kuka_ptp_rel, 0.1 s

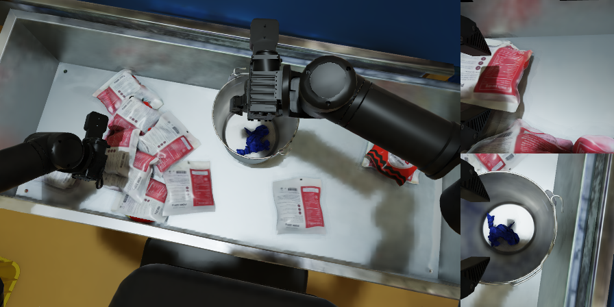R joints -70 -26 83 -93 -142 28 -77, 448 -9 274, 20 3 -98, 15 -99 0, 76. L joints -32 60 -75 -85 103 38 72, 285 499 40, -1 65 -76, 1 -76 -65, 70. Camera 159 3 991, 24 5 -97, 19 -98 0

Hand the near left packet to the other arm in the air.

R: PTP_REL {A1 -1.47, A2 -0.15, A3 1.69, A4 -0.35, A5 -1.07, A6 -1.10, A7 0.92}
R: GRIP(76.5)
L: PTP_REL {A1 -0.11, A2 -0.40, A3 -0.05, A4 0.43, A5 -0.04, A6 0.02, A7 0.61}
L: GRIP(70.8)
